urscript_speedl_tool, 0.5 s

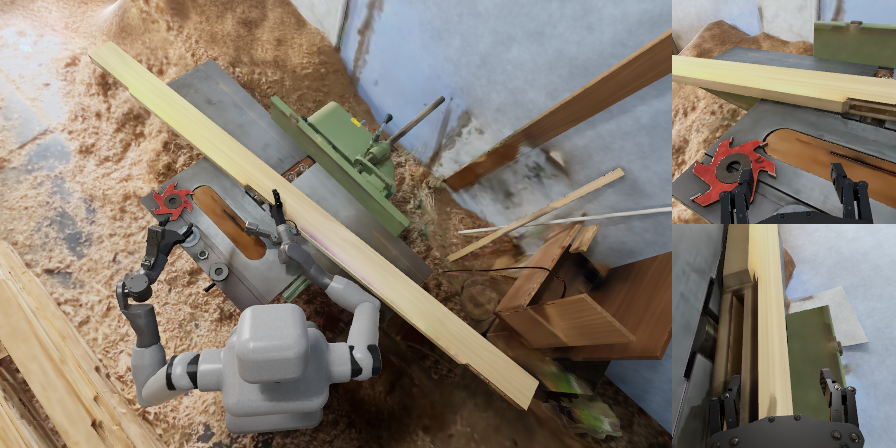R -43 1262 600, -31 17 94, 17 -96 23, 72. L -346 1180 445, 22 26 94, 97 1 -23, 72. Camera 1329, 15 92 37, 99 -16 0

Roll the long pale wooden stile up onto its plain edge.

speedl(in_tool([-0.009, 0.022, 0.010, 0.13, -0.01, 0.17]), a=5) # right
rq_move(0) # right
speedl(in_tool([0.000, 0.000, 0.000, 0.00, 0.00, 0.00]), a=5) # left
rq_move(0) # left
